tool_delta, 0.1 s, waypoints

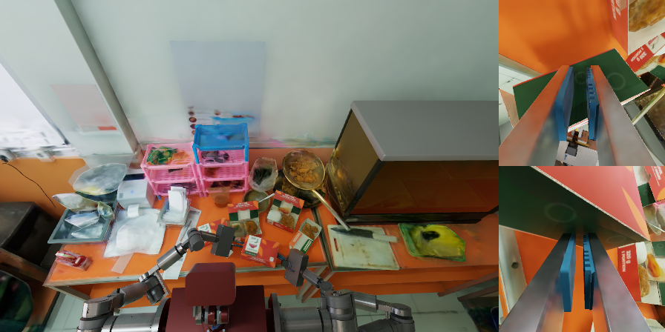R 178 1186 427, -52 57 64, 21 -63 74, 6. L -21 1181 483, 73 67 11, 25 -41 88, 10. Camera 1282, 1 75 66, 100 -2 0

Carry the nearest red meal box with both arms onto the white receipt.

R503499500500503500501 L497499500500498501501
